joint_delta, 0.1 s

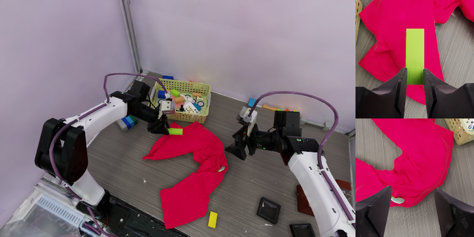R joints 19 102 87 -38 -51 -44, 366 -56 193, 12 86 -50, 99 -14 -2, 61. L joints 0 95 69 -40 50 54, 357 194 132, 27 -77 -58, -92 -37 7, 24. Camera -12 -10 803, 53 23 -82, 40 -92 0

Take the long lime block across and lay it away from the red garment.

R519567592436455451499 L448519560512508476489
